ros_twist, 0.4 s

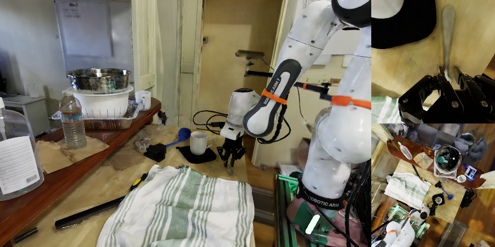R 306 -144 21, 5 -7 -100, -85 -53 -1, 27. Camera 226 639 507, 33 -87 -37, -93 -37 5

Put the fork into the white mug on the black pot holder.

twist: {linear: {x: 0.000, y: 0.000, z: 0.001}, angular: {x: 0.00, y: 0.03, z: -0.01}}
gripper: {position: 0.000}
